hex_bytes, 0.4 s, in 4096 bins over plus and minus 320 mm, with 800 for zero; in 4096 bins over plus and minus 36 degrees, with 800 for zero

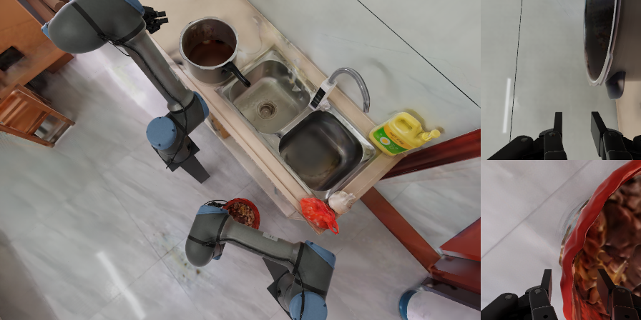R -133 1672 -14, 16 99 0, 99 -16 1, 45. L -327 897 836, 98 0 21, 0 100 0, 29. Camera 1819, 0 97 22, 100 0 0

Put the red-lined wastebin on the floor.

8038145C77F77FB7FF3F0800800800800800800A9B
